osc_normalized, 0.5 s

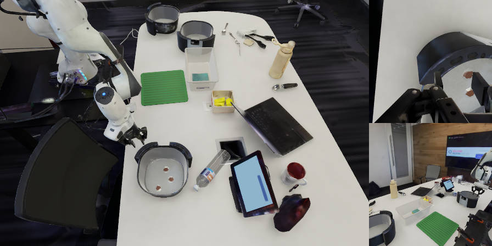R 294 -505 187, 17 -4 -99, 98 14 16, 41. Camera 443 -1034 1120, 7 55 -83, 99 -13 0

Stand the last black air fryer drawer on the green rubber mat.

[-0.086, -0.262, -0.025, 0.035, -0.001, -0.184, 0.07]
